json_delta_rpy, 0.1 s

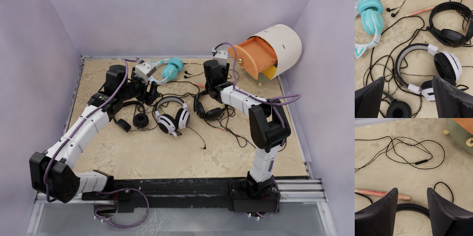R 507 -187 156, 87 -31 -37, -29 -95 12, 39. L 348 109 255, 64 -63 -43, -70 -71 0, 63. Camera -161 15 954, 48 0 -88, -1 -100 0

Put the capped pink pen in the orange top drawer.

{"right": {"position": {"x": 0.9, "y": 6.8, "z": -8.1}, "rotation": {"roll": 0.0, "pitch": 1.3, "yaw": 4.0}, "grip": 0.42}, "left": {"grip": 0.70}}
